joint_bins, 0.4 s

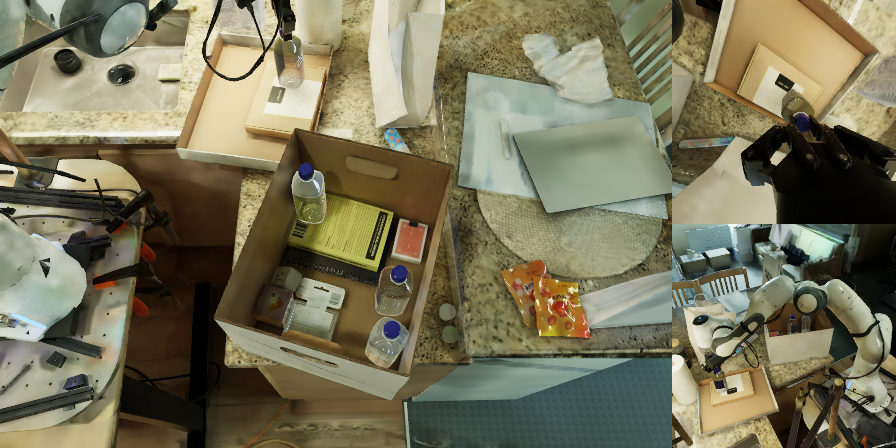R joints 35 49 24 -81 -25 128 50, 445 583 197, 3 1 -100, -29 96 1, 30. Camera 499 -314 976, 3 45 -89, 100 -7 1

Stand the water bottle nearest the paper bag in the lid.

128 127 127 128 129 128 128 0
